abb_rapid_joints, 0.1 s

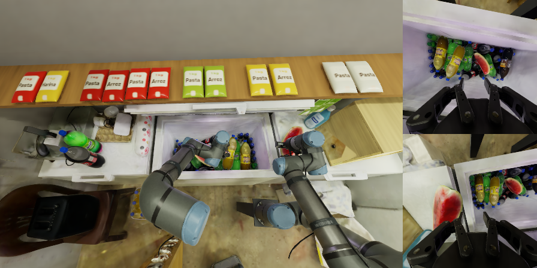R joints -80 -71 -132 -57 88 -167, 390 -381 681, 18 -1 -98, 7 100 0, 54. L joints -112 -99 -125 -41 92 143, 396 15 569, 10 0 -99, -25 97 -2, 54. Camera 64 91 1627, 38 4 -92, 6 -100 -2
T_ROB_R: MoveAbsJ [-80.1,-71.4,-132.0,-56.9,87.6,-167.0], vmax, fine, tool0;
T_ROB_R: g_MoveTo 53.9;
T_ROB_L: MoveAbsJ [-112.1,-99.2,-124.7,-40.8,92.2,142.9], vmax, fine, tool0;
T_ROB_L: g_MoveTo 54.3;

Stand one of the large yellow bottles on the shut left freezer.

T_ROB_R: g_MoveTo 53.6;
T_ROB_L: MoveAbsJ [-117.4,-112.0,-118.1,-33.4,92.9,151.5], vmax, fine, tool0;
